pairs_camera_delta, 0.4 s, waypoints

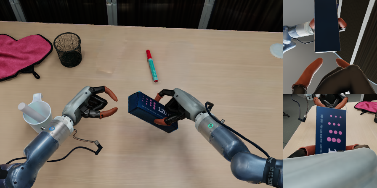R 45 52 840, -94 23 26, -3 -79 61, 52, tips -7 92 124, -17 135 144, -21 86 87, -36 86 75, -51 88 65. L -70 28 807, 99 -15 -9, -6 -80 60, 23, tips 24 92 113, 46 115 136, 40 78 83, 51 81 67, 66 79 55. Camera 861, 2 -54 -84

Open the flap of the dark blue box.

R: position x=-8 y=-4 z=-3 rotation rx=-0.1 ry=-4.6 rz=+0.5 grip=-4 thumb thumb_x=+0 thumb_y=+0 thumb_z=+0 | L: position x=-1 y=+0 z=+0 rotation rx=+0.1 ry=+0.2 rz=+0.2 grip=-3 thumb thumb_x=+0 thumb_y=+0 thumb_z=+1
